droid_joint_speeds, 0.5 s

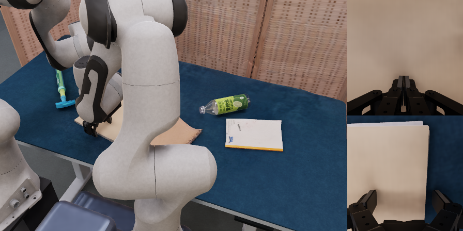R joints 26 25 19 -136 -40 164 137, 337 141 15, 12 6 -99, -98 19 -11, 72. L joints -7 22 5 -133 -40 145 89, 489 187 29, -7 -33 -94, -98 20 0, 1. Camera -378 -445 884, 68 28 -67, 38 -93 0

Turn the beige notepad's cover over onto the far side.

[-0.05, 0.02, 0.01, 0.04, 0.03, -0.02, -0.08, 0.15, 0.01, -0.01, -0.01, -0.05, -0.03, 0.03, 0.04, 1.00]
